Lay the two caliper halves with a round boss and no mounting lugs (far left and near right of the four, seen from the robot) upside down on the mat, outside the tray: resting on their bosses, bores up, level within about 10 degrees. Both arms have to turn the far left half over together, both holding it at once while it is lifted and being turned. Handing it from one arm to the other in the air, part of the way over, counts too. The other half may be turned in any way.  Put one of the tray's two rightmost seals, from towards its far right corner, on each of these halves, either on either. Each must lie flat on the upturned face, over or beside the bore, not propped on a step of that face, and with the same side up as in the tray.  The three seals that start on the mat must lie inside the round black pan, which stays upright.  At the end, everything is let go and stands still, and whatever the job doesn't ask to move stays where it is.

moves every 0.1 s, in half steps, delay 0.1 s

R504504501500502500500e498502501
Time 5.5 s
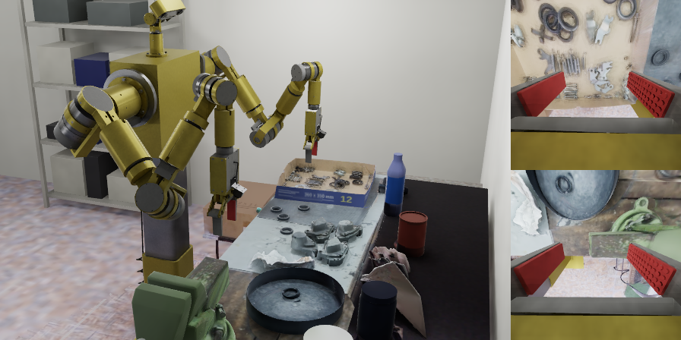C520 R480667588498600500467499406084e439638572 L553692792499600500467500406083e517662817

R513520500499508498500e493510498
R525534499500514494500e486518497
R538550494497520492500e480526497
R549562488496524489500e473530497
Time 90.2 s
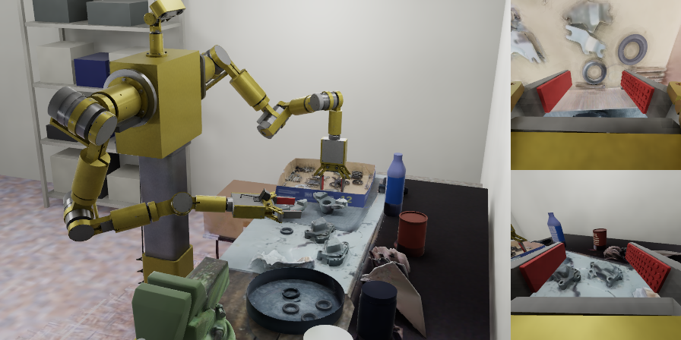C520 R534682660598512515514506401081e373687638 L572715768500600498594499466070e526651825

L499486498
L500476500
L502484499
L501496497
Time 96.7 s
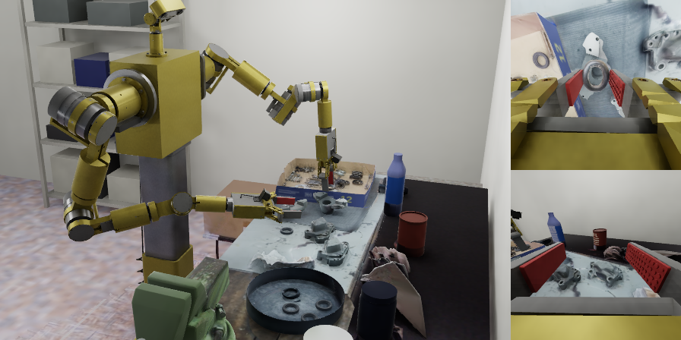C520 R534682660598512515514506401081e373687638 L564698739509600503451507413038e536630806

Le499498498
hold
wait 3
L500516500e494520500
L500550500498502501500e479556495
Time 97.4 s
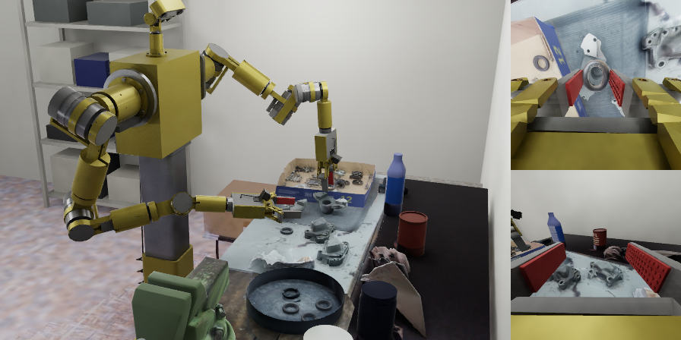C520 R534682660598512515514506401081e373687638 L564699738509600503448508415038e536631805

L498558501e475562494
L494530502e486530497
L496508501
hold
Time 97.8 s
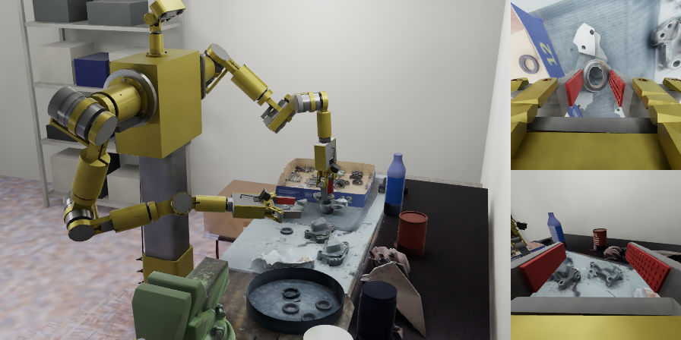C520 R534682660598512515514506401081e373687638 L564707739509600503447507415038e533639805

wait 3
L500508500
L500516500
L500516500e485526488
L500512500e482530485
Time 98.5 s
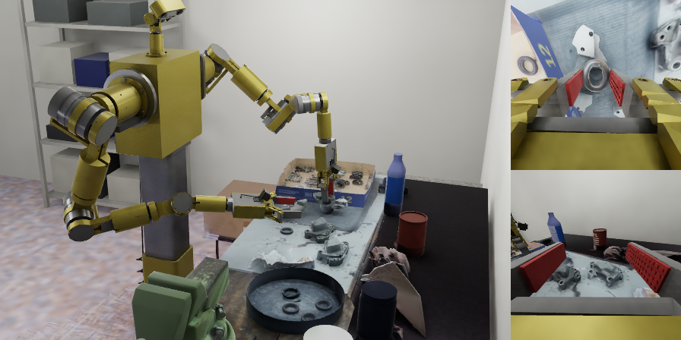C520 R534682660598512515514506401081e373687638 L565708739509600502447507415038e532640805

L497512497
L499512498
L500506500502500499518
L498502501502500499518e493508494
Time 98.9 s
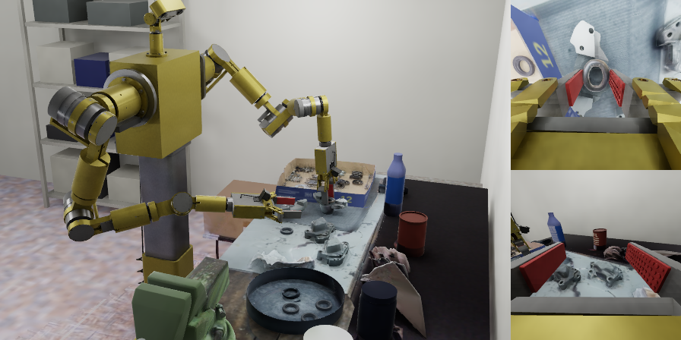C520 R534682660598512515514506401081e373687638 L565711739509600502447507415040e530644803

L499500498500500500513e494508496
hold
hold
hold
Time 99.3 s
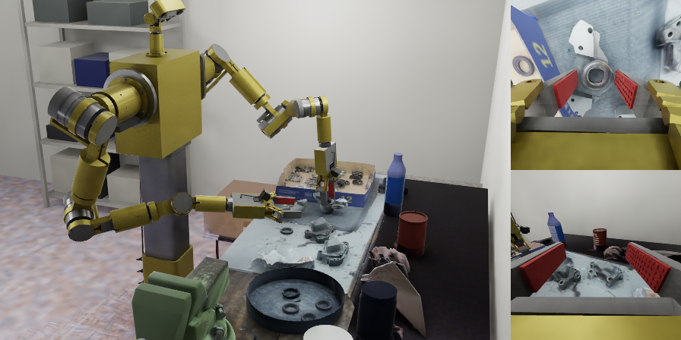C520 R534682660598512515514506401081e373687638 L564711739510600503447508415054e529644802

hold
L500488500
L500476500
L500474500500500500508
L500472500500500500508
L499472498500500500506e498500488
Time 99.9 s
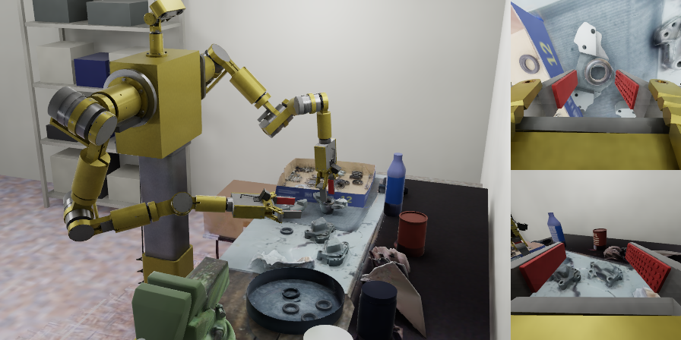C520 R534682660598512515514506401081e373687638 L564707739509600504447508415057e530643802

L501472497e496500489
L499472496
L502472499
L502484499
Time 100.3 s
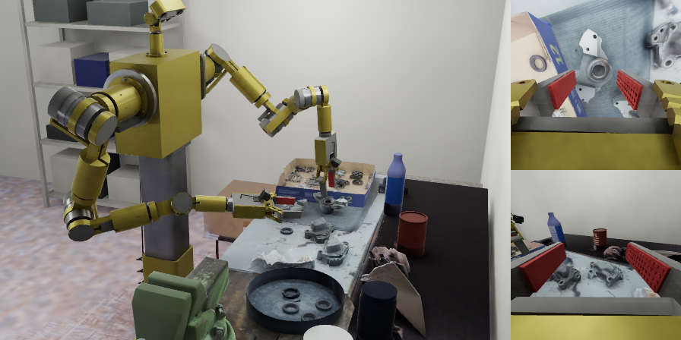C520 R534682660598512515514506401081e373687638 L564701739509600504447508415059e530642800

hold
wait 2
L501502504e499502504
L508504510501506502500e502500510
L516506520501514504500e506496517
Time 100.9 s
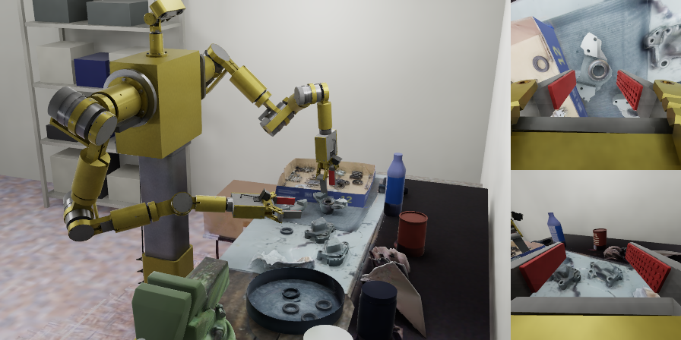C520 R534682660598512515514506401081e373687638 L564700739509600503446508416059e531641800

L524508532501518504500e507496525
L530508540501522504500e509494531
L534508547502524506500e510492533
L538508552502526506500e510490534
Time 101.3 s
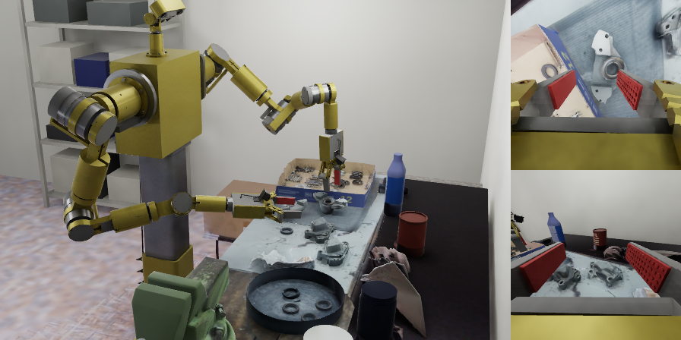C520 R534682660598512515514506401081e373687638 L570702746506600503433506426059e532640805

L539508554500528506500e510490539
L540508556499528504500e509488542
L540504556499528504500e508488540
L538502556498526505500e507488538
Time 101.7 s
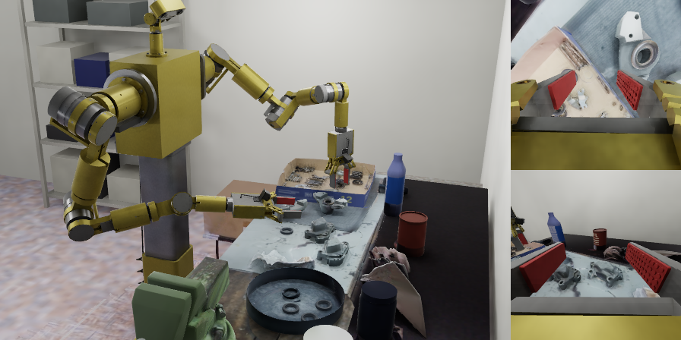C520 R534682660598512515514506401081e373687638 L578703758502600502417503444059e534637813

L534500552497524503500e505488537
L529500545498522501500e503490533
L524500536498516501500e503492526
L517500528498512501500e502494518
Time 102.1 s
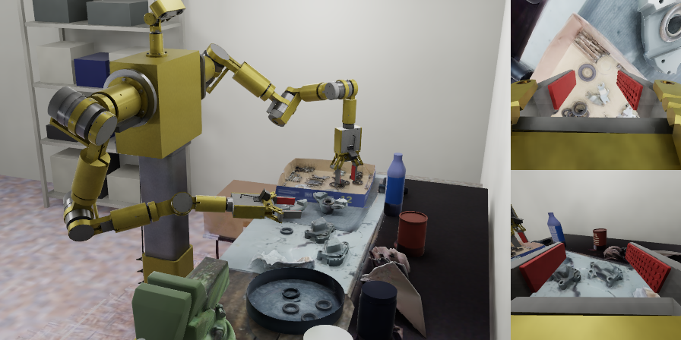C520 R534682660598512515514506401081e373687638 L584703767500600500409500459059e535635820

L509498518498506501500e500496511
L505498507e501498504
hold
hold
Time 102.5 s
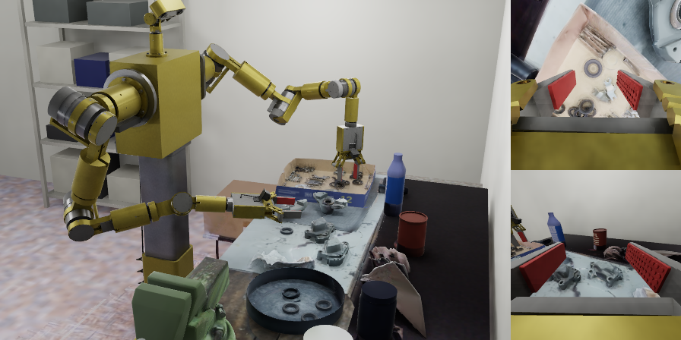C520 R534682660598512515514506401081e373687638 L587703771500600499407499464059e535634823

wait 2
L500512500
L503524501
L505526502
L503526501
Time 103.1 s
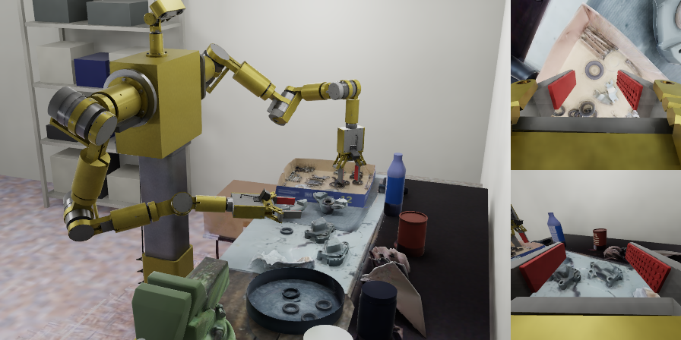C520 R534682660598512515514506401081e373687638 L588705771500600498407500464059e535635823

L503526501503502501500
L503526501
L504526501
L503526501
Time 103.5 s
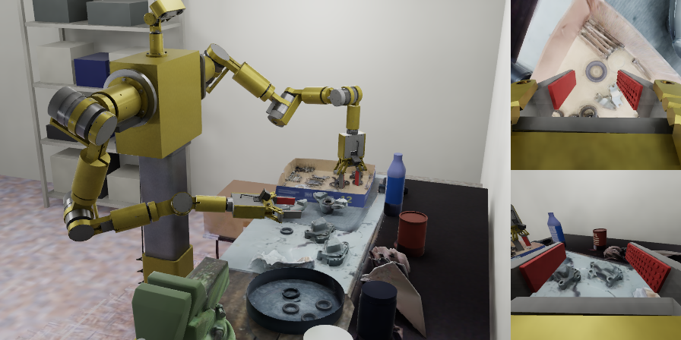C520 R534682660598512515514506401081e373687638 L589711771500600500407500464059e534636822

L503526501
L503526501
L501526502
L498526501
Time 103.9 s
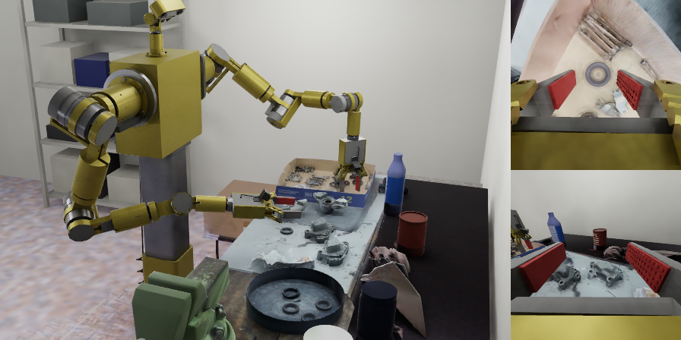C520 R534682660598512515514506401081e373687638 L589717772500600500407500464059e534638821

L498520501
L500514500
L500512500
L498512501
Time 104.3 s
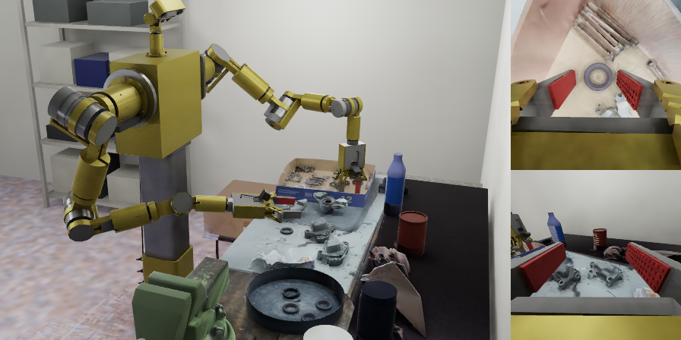C520 R534682660598512515514506401081e373687638 L589721772500600500407500464059e533640821

L500506500500500500479
L500502500500500500479
L500500500500500500485
hold
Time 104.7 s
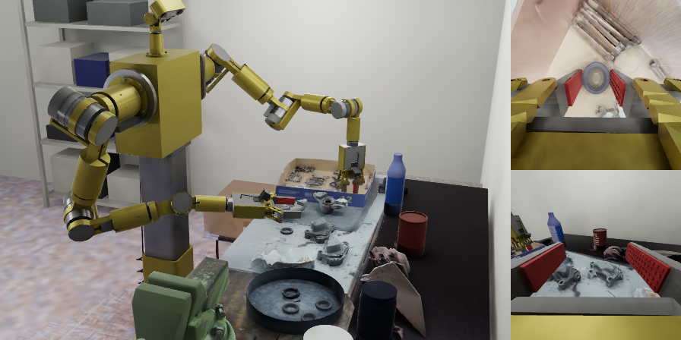C520 R534682660598512515514506401081e373687638 L589722772500600500407500464039e533640821

hold
hold
L500490500
L500478500
L500472500
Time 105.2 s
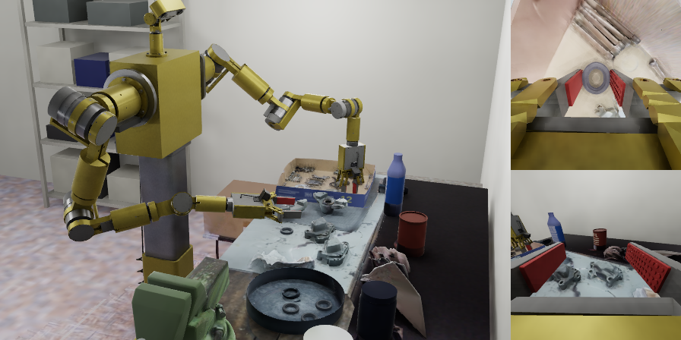C520 R534682660598512515514506401081e373687638 L589721772499600500406499465039e533640821

L500472500
L502472499
L503472501
L502472499
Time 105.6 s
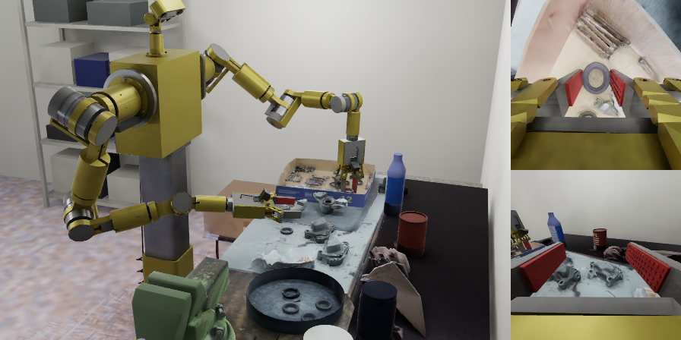C520 R534682660598512515514506401081e373687638 L588715772499600500406499465039e534638821

L502472499
L500472500
L500474500
L502474499
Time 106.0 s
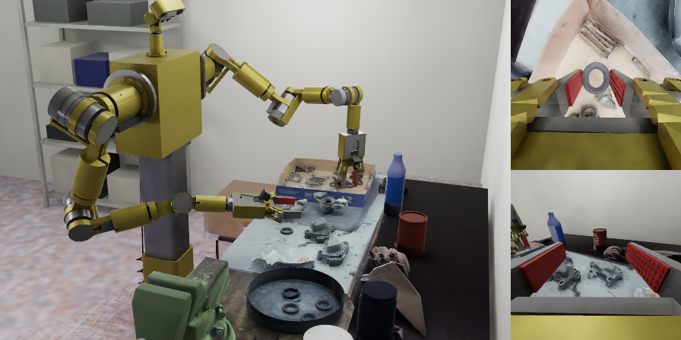C520 R534682660598512515514506401081e373687638 L588709772499600500406499465039e535635821

L502472499
L502472499
L502472499
L500484500
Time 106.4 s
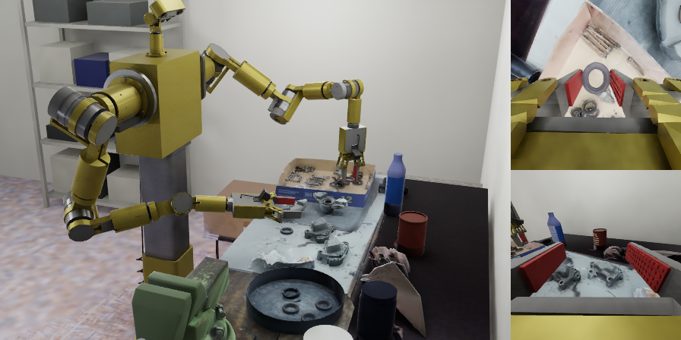C520 R534683660598512515514506401081e373687638 L589704772499600500406499465039e536633821

L500496500
hold
hold
L495500491500506500500e499502498
L474500469499522498500e497510491
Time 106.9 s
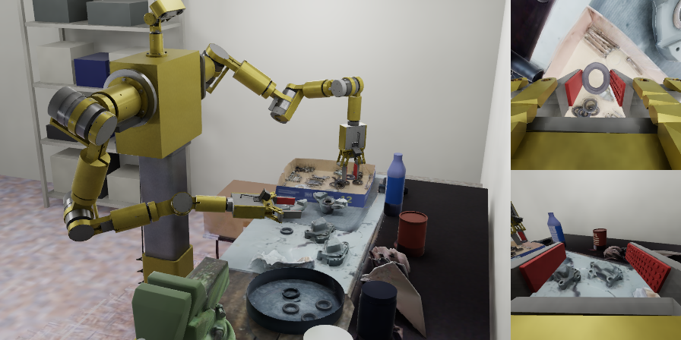C520 R534683660598512515514506401081e373687638 L589702771499600500406499465039e536632821

L449500442501542497500e494518483
L421500418501558497500e492522473
L397498405499570496500e489528470
L377498402499578496500e486532467
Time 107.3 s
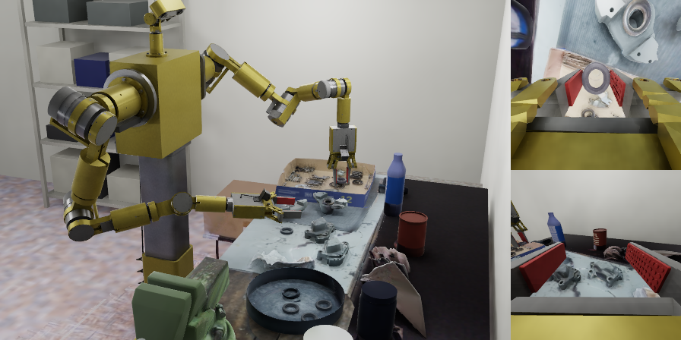C520 R534683660598512515514506401081e373687638 L576701757502600500400502501039e535636817

L364496407497580497500e484532463
L357492418495580498500e483532466
L364488437493574498500e482530468
L382488451493562498500e484526474
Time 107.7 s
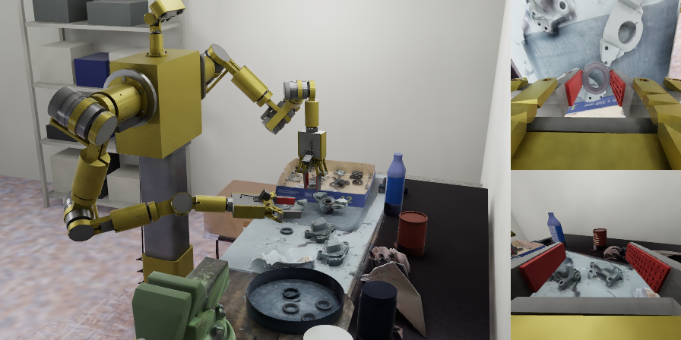C520 R534683660598512515514506401081e373687638 L547699739503600496419505558039e532642810

L407490468495546498500e488518479
L445492484496528499500e491512488
L481498494498510501500e496506495
L496500499
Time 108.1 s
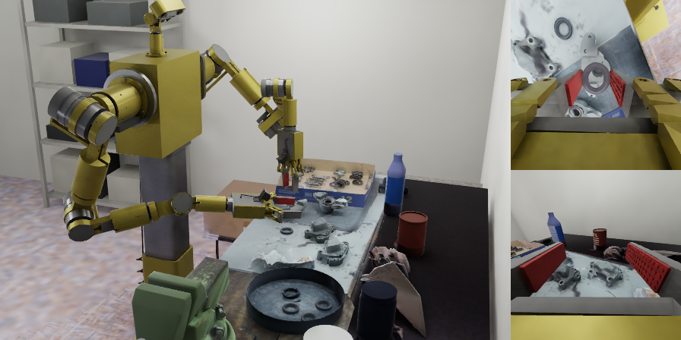C520 R534683660598512515514506401081e373687638 L530698733502600491440508579039e529646806

hold
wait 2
L501520496e483524494
L499558492e450568484
L492566495e441574485
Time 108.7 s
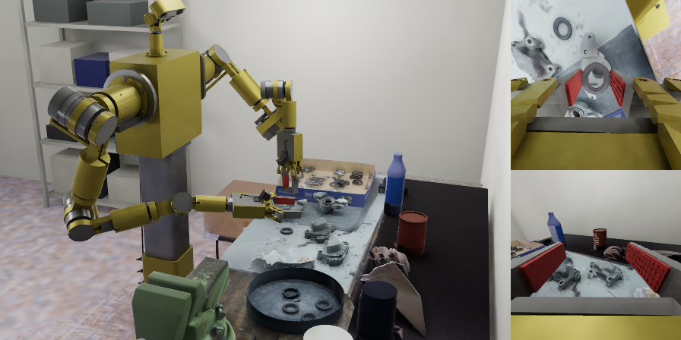C520 R534683660598512515514506401081e373687638 L530701732503600491440509580039e527649805

L489534498e470536494
L496508499
hold
hold
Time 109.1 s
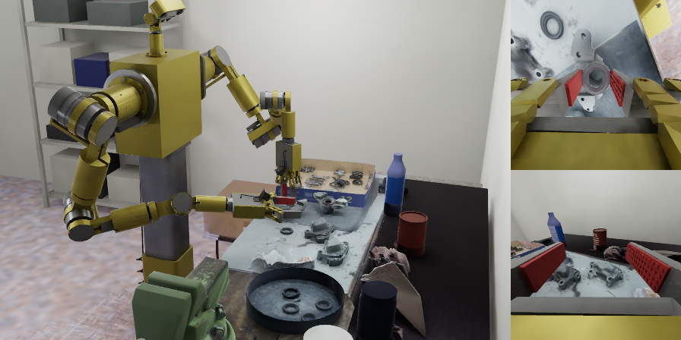C520 R534683660598512515514506401081e373687638 L529708732502600491440508580039e520658804

hold
L502508499
L502516499
L502512499
L500508500e478522487
L500510500e474526486
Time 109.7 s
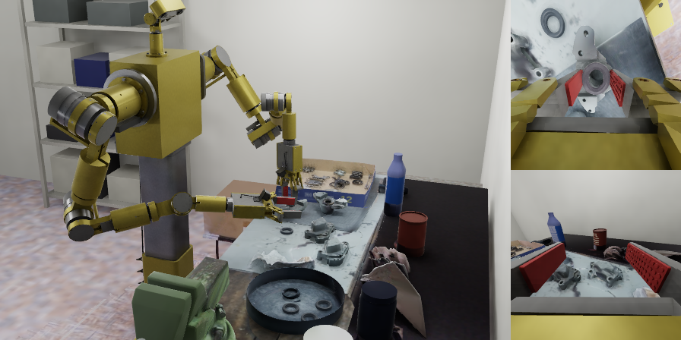C520 R534683660598512515514506401081e373687638 L530709731502600491440508580039e520659804

L497512497
L498510501
L501506502500500500517
L501502502500500500517e492508495
